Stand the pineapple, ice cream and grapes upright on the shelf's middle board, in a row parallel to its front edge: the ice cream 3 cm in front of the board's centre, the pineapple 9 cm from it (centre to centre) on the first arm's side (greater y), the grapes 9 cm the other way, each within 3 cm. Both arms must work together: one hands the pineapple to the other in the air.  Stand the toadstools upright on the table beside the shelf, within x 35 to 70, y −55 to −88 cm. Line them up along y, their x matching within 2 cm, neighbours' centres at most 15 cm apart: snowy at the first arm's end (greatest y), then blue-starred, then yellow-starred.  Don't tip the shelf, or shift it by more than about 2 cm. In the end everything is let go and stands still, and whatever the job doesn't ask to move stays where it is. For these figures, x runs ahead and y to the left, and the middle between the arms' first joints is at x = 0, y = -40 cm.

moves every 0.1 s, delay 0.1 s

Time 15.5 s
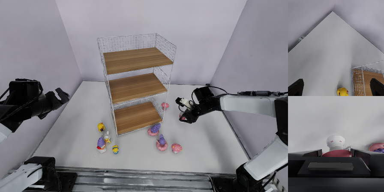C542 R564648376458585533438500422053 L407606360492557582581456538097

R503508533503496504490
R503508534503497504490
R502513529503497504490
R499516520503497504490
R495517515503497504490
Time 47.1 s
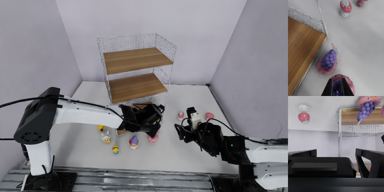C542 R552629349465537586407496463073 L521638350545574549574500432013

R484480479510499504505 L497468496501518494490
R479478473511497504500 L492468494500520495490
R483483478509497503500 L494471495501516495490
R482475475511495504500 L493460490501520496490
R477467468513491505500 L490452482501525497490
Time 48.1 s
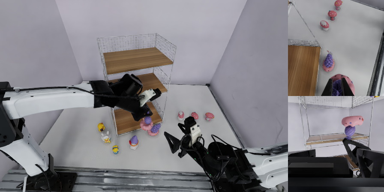C542 R535611329443509582418495443077 L514609347567570527538499408013

R454455491510477502500 L495447467500521503490
R455457494510477502500 L496449469500519501490
R468470493507482501500 L496472474499514502490
R479481491505487500500 L496491480497510503490
R487487490504491500500 L498500485497507503490
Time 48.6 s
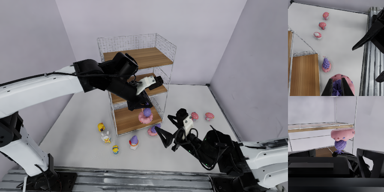C542 R523601329429502570430498429077 L513592341570569517521503402013

R490488492503493500500 L501498488497505501490
R491488493503495501500 L503495490498504499490
R492488494503495501500 L504494491498504499490
R494489495502496501500 L504494492498503498490
R496492496502497500500 L504495494499503499490
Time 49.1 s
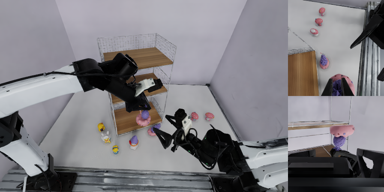C542 R521599328425501567433500425077 L511592338569571514518501402013

R498496498 L503499496
L502501499
L501502500
L500502501
hold
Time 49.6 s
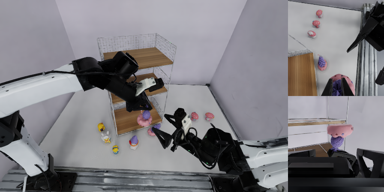C542 R520598327424500565435501424077 L512591337570571511516500401013

hold
R491498507
R482495514
R482496514
R481501515
R484504513
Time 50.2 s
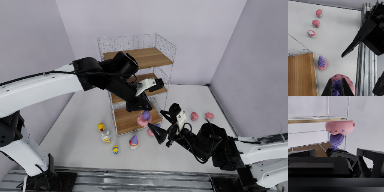C542 R516596330424500565435501424077 L512591337570571511516500401013

R483502513
R484501513
R489500509
R492499508
R493498508
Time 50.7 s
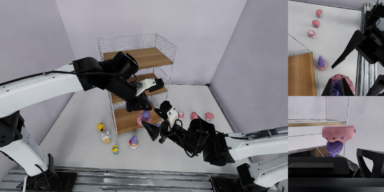C542 R510597334424502565435502424077 L512591337570571511516500401013

R492499509
R491500509
R494500507
R495501506
R496501506500501503500
